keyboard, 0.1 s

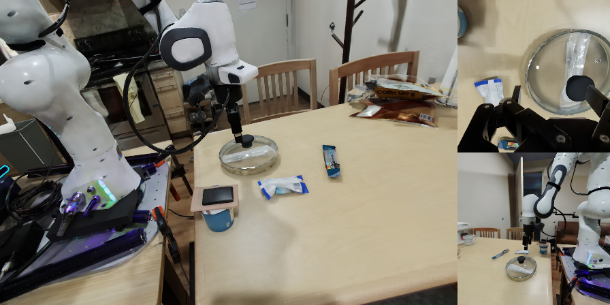R -32 339 609, 3 100 1, -8 -1 100, 88. Camera 475, -10 54 83, 98 17 0

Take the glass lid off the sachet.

> d3 f2 w8
